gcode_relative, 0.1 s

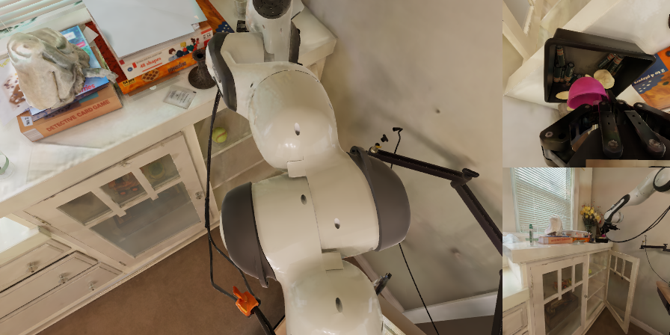R 663 -534 489, 46 -43 -78, 78 62 12, 7. Camera 176 13 1138, 31 -32 -90, -72 -69 0

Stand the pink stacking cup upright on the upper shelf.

G91 G1 X-0.3 Y0.5 Z0.2 A0.0 B0.0 C0.0 S0.0
